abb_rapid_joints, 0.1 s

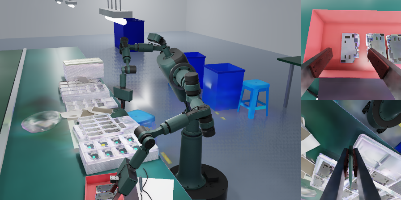R joints 33 91 146 93 90 -57 49, 544 -116 106, 4 -3 -100, -69 72 -4, 6. L joints -22 6 9 -69 -106 44 19, 640 820 77, 54 1 -84, 3 -100 0, 60. Base. Head 11 62. Camera 637 1837 871, -14 -93 -34, -99 15 0
T_ROB_R: MoveAbsJ [32.6,90.9,146.1,92.7,90.4,-57.5,49.0], vmax, fine, tool0;
T_ROB_R: g_MoveTo 6.0;
T_ROB_L: MoveAbsJ [-21.8,5.8,8.8,-69.3,-105.9,43.7,19.4], vmax, fine, tool0;
T_ROB_L: g_MoveTo 60.2;
Set_base [0.0,0.0,0.0];
Set_head [11.1,62.0];

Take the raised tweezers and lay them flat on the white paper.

T_ROB_R: MoveAbsJ [32.6,92.7,147.2,88.9,92.4,-58.7,37.9], vmax, fine, tool0;
T_ROB_R: g_MoveTo 0.0;
